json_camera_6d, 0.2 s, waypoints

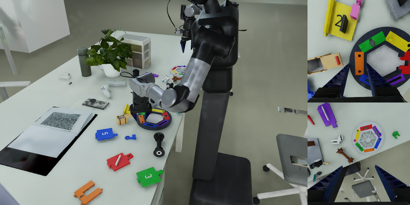R 254 -397 1757, -7 83 55, 67 -37 65, 103. L -75 95 1360, -5 68 73, 98 -12 18, 54. Camera 834, 0 -84 -54
{"right": {"position": [0.254, -0.397, 1.757], "rotation": [-0.742, -0.409, 0.532, 0.668, -0.371, 0.645], "gripper": 0.103}, "left": {"position": [-0.075, 0.095, 1.360], "rotation": [-0.208, -0.726, 0.656, 0.977, -0.117, 0.180], "gripper": 0.054}}

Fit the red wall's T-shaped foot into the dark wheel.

{"right": {"position": [0.254, -0.397, 1.757], "rotation": [-0.742, -0.409, 0.532, 0.668, -0.372, 0.645], "gripper": 0.103}, "left": {"position": [-0.075, 0.094, 1.361], "rotation": [-0.211, -0.725, 0.656, 0.976, -0.119, 0.182], "gripper": 0.040}}
